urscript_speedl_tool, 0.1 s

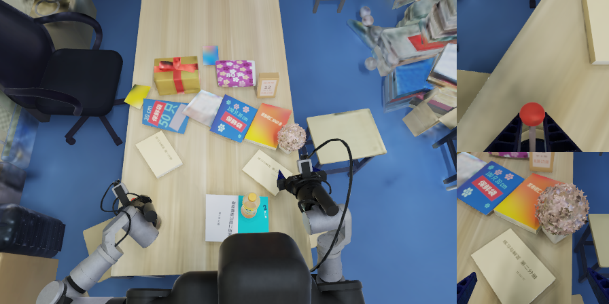R 232 1030 386, -16 57 80, 98 -1 21, 103. L -365 1131 290, -34 80 50, 83 0 56, 21. Camera 1275, -1 92 40, 100 1 0

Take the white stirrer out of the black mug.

speedl(in_tool([0.003, 0.006, -0.001, -0.01, 0.01, 0.06]), a=5) # right
rq_move(0) # right
speedl(in_tool([0.079, 0.009, -0.125, -0.04, -0.09, 0.11]), a=5) # left
rq_move(255) # left
